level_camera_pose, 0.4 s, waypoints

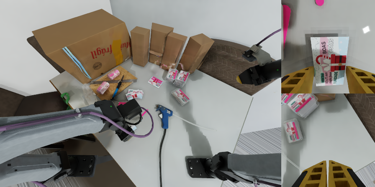R 425 328 265, -14 92 37, 94 1 33, 0. L -79 521 90, 8 100 -3, 63 -8 -77, 48. Camera 547, 0 86 51, 100 0 0
R606582316486592537594501533000 L480630273508600497563492423048

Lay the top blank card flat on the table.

R606582316486592537595501533000 L481632274510599501563494423043
